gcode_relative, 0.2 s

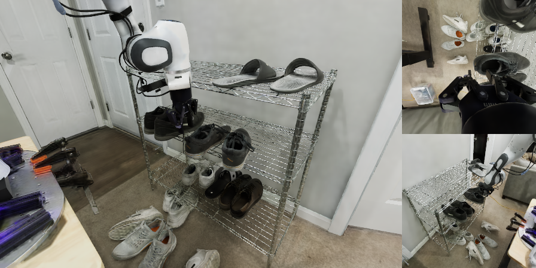R 544 -69 -5, 7 -1 -100, 99 10 7, 48. Camera 118 -570 316, 63 62 -47, 69 -72 -3

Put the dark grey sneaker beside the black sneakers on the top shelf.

G91 G1 X5.2 Y0.6 Z-13.6 A0.0 B0.0 C0.0 S47.9
